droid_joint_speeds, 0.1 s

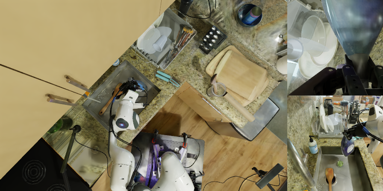R joints -52 -45 92 -137 39 178 1, 537 346 415, 82 2 -57, -19 95 -24, 23. Camera 299 228 1504, 13 2 -99, 12 -99 -1

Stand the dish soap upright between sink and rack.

[-0.28, -0.70, -0.01, 0.22, 0.18, -0.37, 0.67, 1.00]
